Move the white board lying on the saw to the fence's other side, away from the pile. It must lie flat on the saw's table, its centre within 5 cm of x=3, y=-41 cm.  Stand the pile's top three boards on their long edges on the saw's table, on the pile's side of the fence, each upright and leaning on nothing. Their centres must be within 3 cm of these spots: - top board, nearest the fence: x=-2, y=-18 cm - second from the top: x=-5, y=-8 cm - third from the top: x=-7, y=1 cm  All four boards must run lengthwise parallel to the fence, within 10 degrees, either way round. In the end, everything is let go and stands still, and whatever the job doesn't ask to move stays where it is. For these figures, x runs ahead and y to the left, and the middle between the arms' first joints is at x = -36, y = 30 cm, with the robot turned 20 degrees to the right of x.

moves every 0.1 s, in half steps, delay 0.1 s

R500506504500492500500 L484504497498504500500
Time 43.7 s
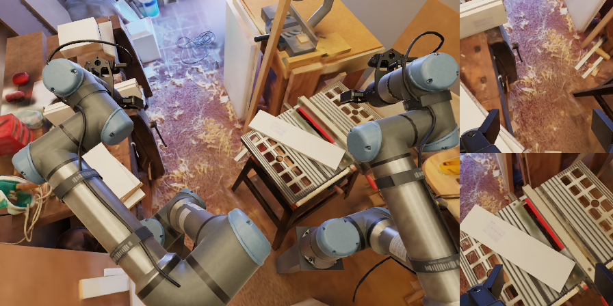C561 R595661384499587549600503498087 L411664382499589545600499503087

R497512508498486500500 L471508493498510500500
R494530520496468500500 L431518484494522499500
R491542527494456499500 L406526477492530501500
R491556535492438497500 L372536470488540503500
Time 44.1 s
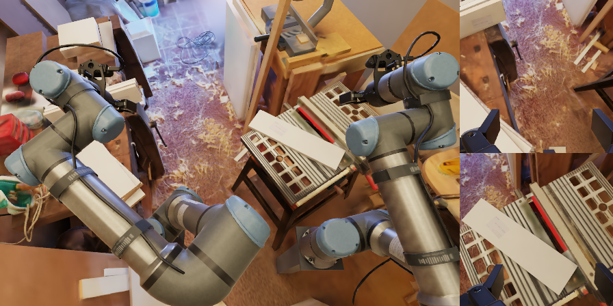C561 R594666387490588546599503516087 L400668379504591542600499491087

R488562539490432495500 L362540469488546503500
R488566541490426495500 L353544466488548503500
R488564543492426495500 L353546464487548505500
R490564541495424493500 L355550464487548507500
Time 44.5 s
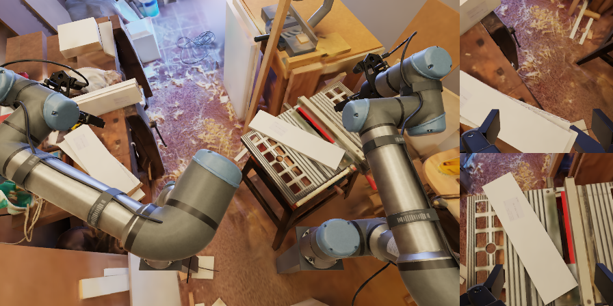C561 R592678394475591533582502558087 L374676373513594532593500462087

R490566541495426493500 L355550464487548507500
R490566539495426491500 L362554467489546507500
R490568539495426491500 L366554467491544507500
R491568537497424492500 L394556474493534507500
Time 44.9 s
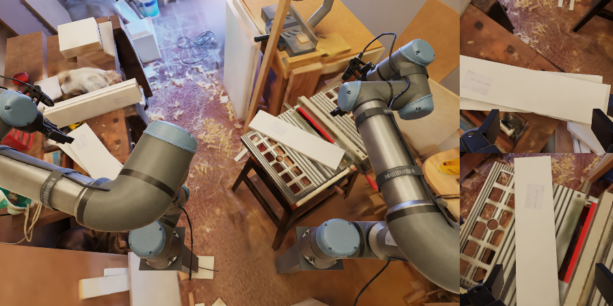C561 R591690401468594515546501589087 L349686367517596520577500437087

R491568537499426492500 L413554480493526505500
R491568537499426490500 L445546487496516504500
R491570535501426490500 L461540490498510502500
R491570535501424490500 L480520496
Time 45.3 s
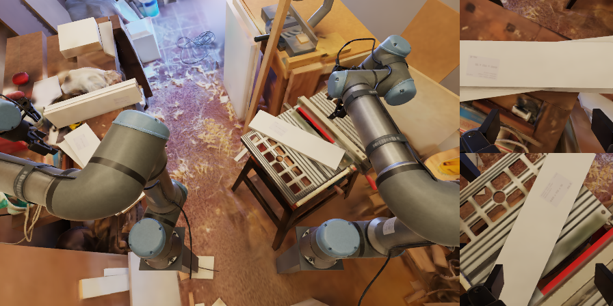C561 R589703408470595499500501600087 L337694364517597515568500427087

R493572533503424492500 L492510497
R493572531503426490500
R493574529505426490500
R493572528507426493500
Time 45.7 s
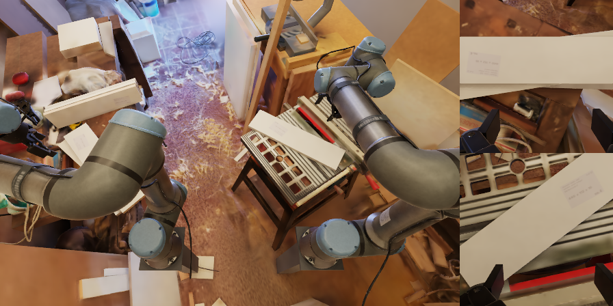C561 R588715413478597489459501591087 L336696364516597515568500427087

R495572528507426493500
R496572520507436495500
R497574516505446494500
R497562508502464498500
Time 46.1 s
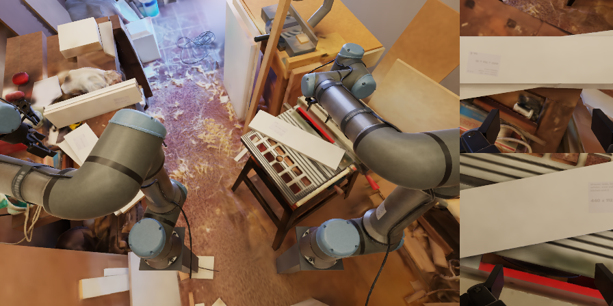C561 R587728417488598486424500565087 L336696364516597515568500427087

R497550506502478498500
R498526502502492500500
R498512502
hold
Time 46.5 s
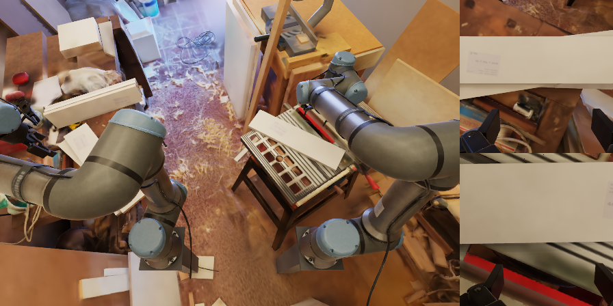C561 R587736418490598486416500554087 L336696364516597515568500427087

hold
R500516502504498496500 L495504512500508500464
R502530502511498493500 L488510521500516500464
R502556502519500488500 L473524548500536500460
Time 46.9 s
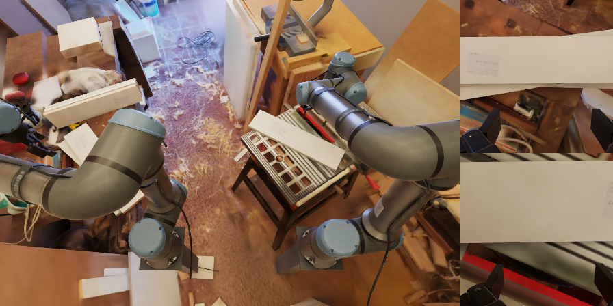C561 R587739418492599488415500553087 L335696366517597514565500424068

R502568504524500484500 L460536563500550502460
R500574502517500488500 L448550586500568502460
R500568502511500493500 L443556593498576502460
R500558500 L441562599498580502471
